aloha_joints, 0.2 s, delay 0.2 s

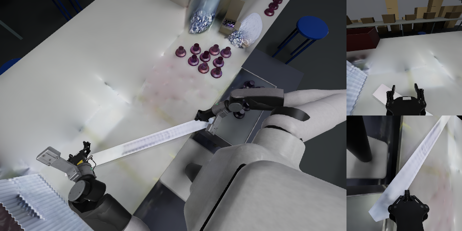R joints -71 53 22 -126 -27 -6 28, 209 -256 12, 43 40 -81, 87 4 48, 0. L joints -13 21 9 -104 -29 58 11, 570 234 156, 81 -8 -59, -12 -99 -4, 70. Camera 195 7 805, 17 -24 -96, -81 -58 0
[-0.232, 0.361, 0.166, -1.821, -0.502, 1.014, 0.188, 1.00, -1.244, 0.920, 0.377, -2.201, -0.463, -0.100, 0.481, 0.00]

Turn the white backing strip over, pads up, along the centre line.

[-0.232, 0.361, 0.166, -1.821, -0.502, 1.014, 0.188, 1.00, -1.381, 0.758, 0.474, -2.351, -0.537, -0.134, 0.535, 0.28]
